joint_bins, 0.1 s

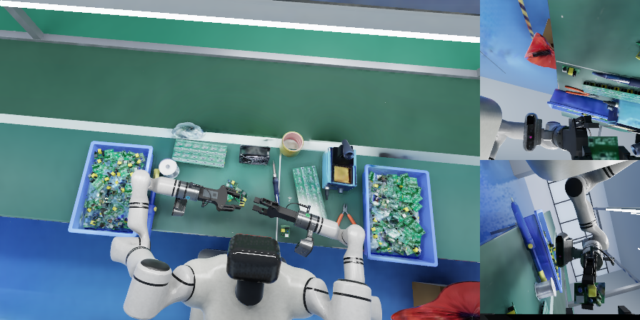R joints -9 112 -97 -87 -67 -77 3, 249 -19 165, 24 97 -6, 25 0 97, 59. L joints -16 -106 80 74 76 100 -285, 253 52 166, -7 -97 -25, 97 0 -26, 35. Camera 79 38 1166, 31 2 -95, 9 -100 1

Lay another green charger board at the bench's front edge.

129 135 122 126 121 135 130 242 128 128 128 128 128 128 128 0
